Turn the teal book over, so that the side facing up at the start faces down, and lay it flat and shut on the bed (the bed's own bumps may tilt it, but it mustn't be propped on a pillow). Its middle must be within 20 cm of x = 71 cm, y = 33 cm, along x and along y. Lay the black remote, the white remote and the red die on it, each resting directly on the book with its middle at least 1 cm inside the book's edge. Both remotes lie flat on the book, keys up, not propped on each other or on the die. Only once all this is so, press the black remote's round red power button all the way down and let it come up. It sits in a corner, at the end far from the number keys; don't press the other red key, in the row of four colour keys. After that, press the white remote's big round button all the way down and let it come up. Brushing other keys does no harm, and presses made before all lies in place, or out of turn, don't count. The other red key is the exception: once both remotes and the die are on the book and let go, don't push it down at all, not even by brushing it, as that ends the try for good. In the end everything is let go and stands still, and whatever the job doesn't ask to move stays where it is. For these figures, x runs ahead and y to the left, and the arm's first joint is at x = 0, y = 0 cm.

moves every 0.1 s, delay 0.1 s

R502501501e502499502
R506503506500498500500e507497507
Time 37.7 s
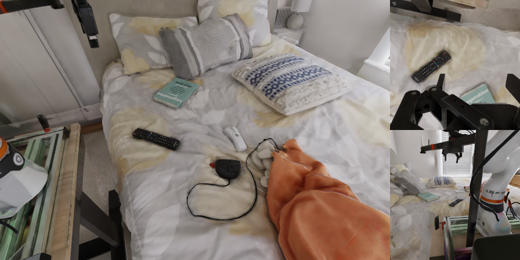C545 R431547386485599508447485583089e351463303

R513507513500497500500e516494515
R522512522501494500500e527490524
R532517531501491501500e540487535
R540523539502489502500e553487544
R547531547503488503500e566488551
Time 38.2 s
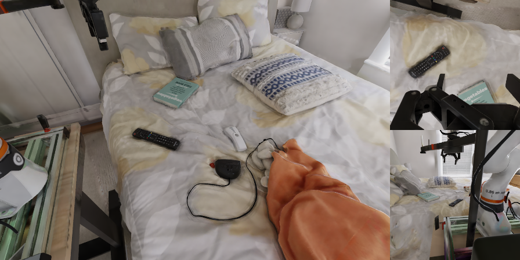C545 R437551392486599508442485580089e360461309

R551539555505486505500e578493554
R553547561507485506500e589500555
R555554565510485508500e598509553
R555560568513485509500e603519549
R554565570515486509500e606530544
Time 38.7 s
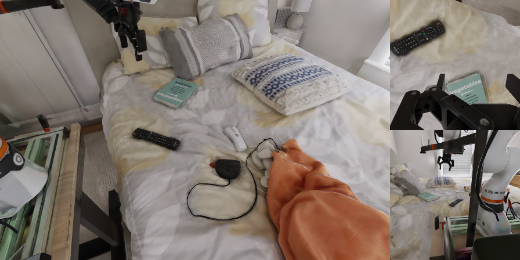C545 R452567409482598512431478569089e382460324

R553568570518487509500e607540536
R551567570521490509500e606550526
R550565568524492509500e602559517
R548561564525495508500e595566510
R547557560525498507500e587571503
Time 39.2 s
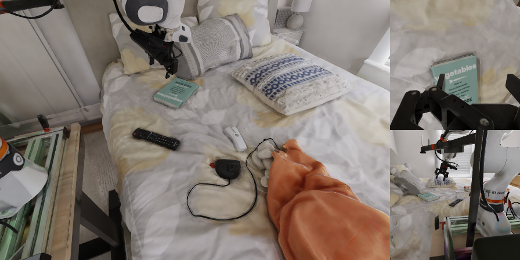C545 R469593430471592528425460553089e416473336

R546552554525500506500e577573497
R545546548524502505500e566573494
R544540541523504504500e556570491
R541534534521505503500e545564490
R536526528518506502500e535556490
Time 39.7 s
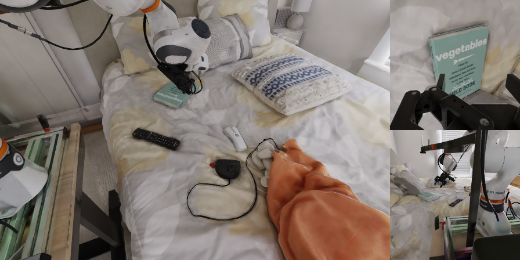C545 R484615445467579552428443541089e441497335

R529519522515505502500e526545491
R521510517511504501500e517532494
R514502513508502501500e510520497
R509497511505501500500
R506494509504501500500
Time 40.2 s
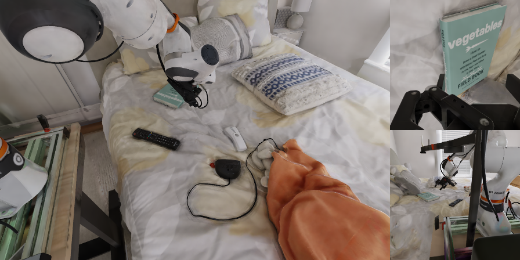C545 R490621449468572561431438538089e448508333

R505494507503500500500
R504495505
R504497504
R503498503
R501499503
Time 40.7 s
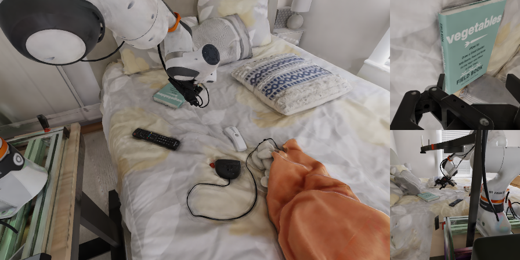C545 R492620450469571563431438537089e449509333

hold
hold
hold
hold
hold
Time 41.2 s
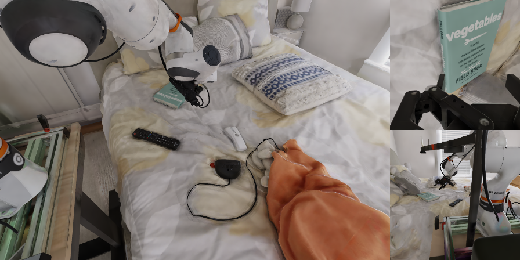C545 R492620451469571564431437536089e449510333

hold
R502508506501500501471
R505517513501500502471
R509532524502500504474
R513544533502500505483
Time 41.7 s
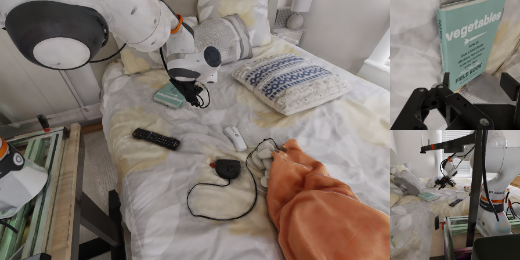C545 R492621452467569564432435535072e449513334

R513549532502500504492
R513549528501500503500
R509544521
R506539515500500501500
R502529511
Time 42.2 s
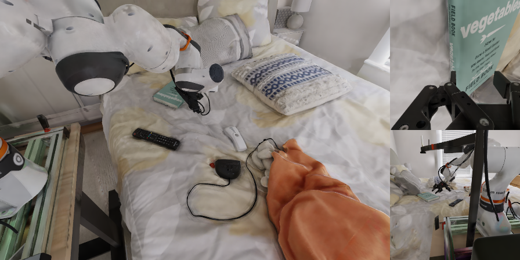C545 R493637463463564567437429533060e451530343

R498522508499499500500
R494516507499499500500
R490511507499499501500
R487509509500499502500
R484507510501499503500
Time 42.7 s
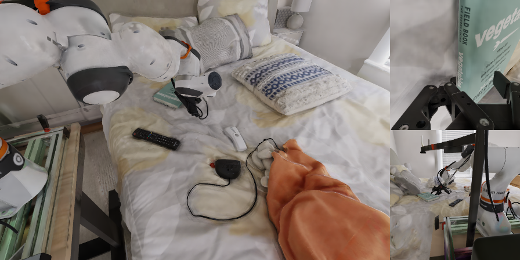C545 R490642466461563568439428532060e451537345

R483506511502500505500
R480505512503500506500
R482495512504500508500
R485486510505500510500
R489476507505500510500
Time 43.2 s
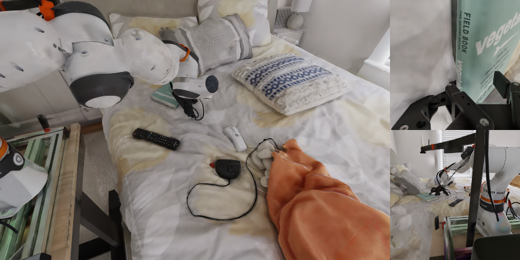C545 R485643468458559569443424530060e451539346

R492468506504500509500
R491461506502499507500
R488456507500498505500
R481453508495496502500
R475451509491494499500
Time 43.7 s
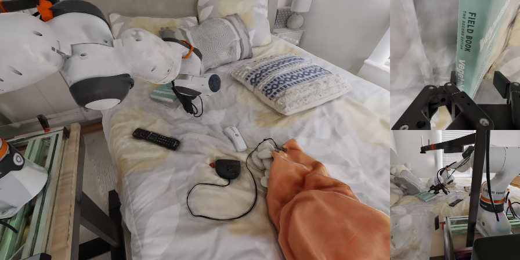C545 R483634471453551572448418525060e451537345

R468454509487493496500
R463457508484492494500
R459464507482491492500
R458469504480491490500
R461484501477492488500
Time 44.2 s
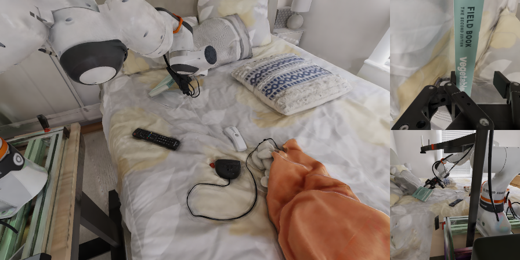C545 R475617479450558564443422526060e447525349

R464495499475492485500
R470505497475493485500
R475510496477494485500
R486509492478496485460
R496507489478497484460
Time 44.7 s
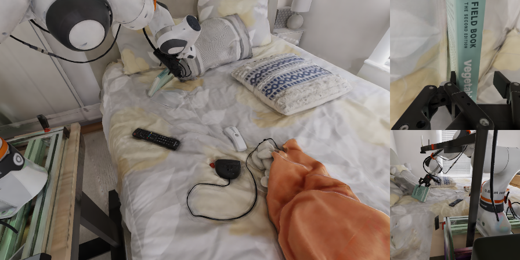C545 R462615483454578543428439534058e438514360

R503503488479498485460
R505500489480498485460
R505498491485500489462
R505498492490501492471
R506498492493502495474
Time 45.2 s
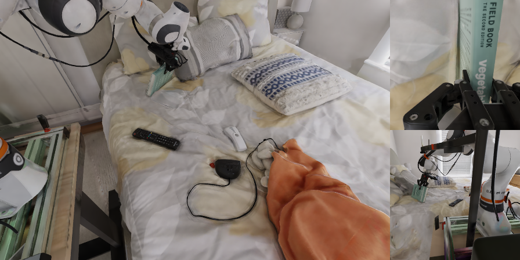C545 R460616483465590526419457539026e431512367

R507499491495502496474
R507499491495502496474
R507499491495502496490
R507499492496502497490
R505498494497502498490
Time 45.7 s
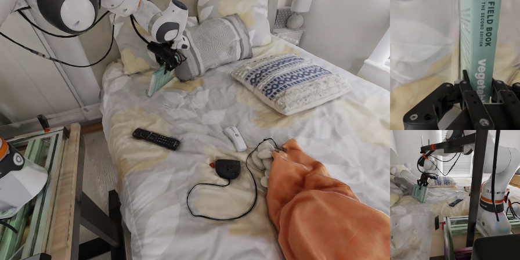C545 R461617481468592522418461542026e430511368

R502497497
R500497499
R497497501
R496496502
R497497502
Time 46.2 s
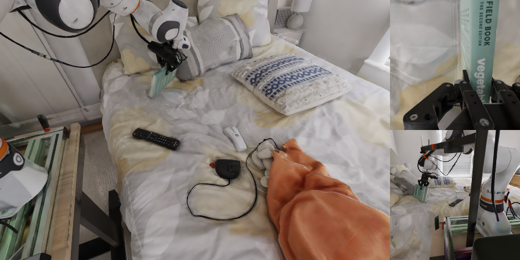C545 R463617480469593521418463544026e429510368

R500485500
R504474498501499500490
R518469482498498493490
R531469467495497486490
R543477447491496478490
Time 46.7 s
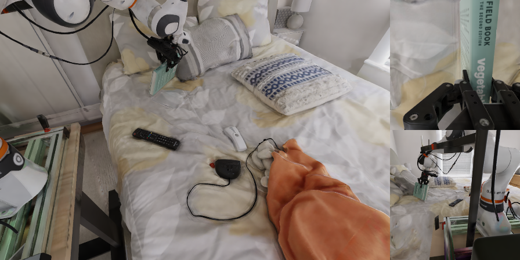C545 R467610478474595519415468542026e427506367

R548484434489495473490
R549493428488494469490
R547499427487493466490
R542507427487492465490
R538512429487491465490
